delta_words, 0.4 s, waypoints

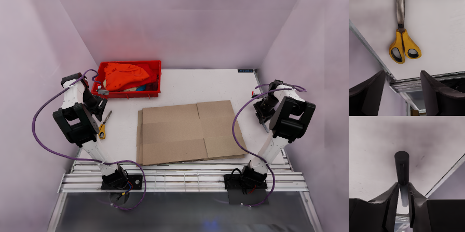R 488 819 443, 0 100 -1, 96 1 27, 14. L -451 745 438, 0 100 -2, 97 0 -25, 58. Camera 855, -2 86 51, 100 2 0

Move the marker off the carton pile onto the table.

R right 1 down 20 near 1 tipaway 0 open 28 L tipaway 0 close 1
